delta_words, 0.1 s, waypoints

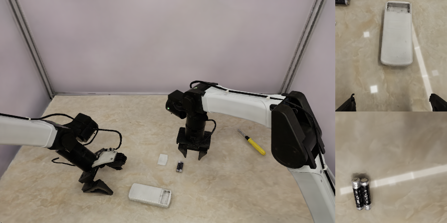R 83 597 478, 0 100 -2, 97 0 -23, 40. L -170 618 401, 65 75 -11, -14 -2 -99, 84. Camera 670, 0 65 76, 100 0 0

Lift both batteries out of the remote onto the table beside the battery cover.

R right 13 up 24 near 4 tipaway 1 open 1 L right 20 up 34 near 9 tipnear 2 cw 3 tipright 10 open 1
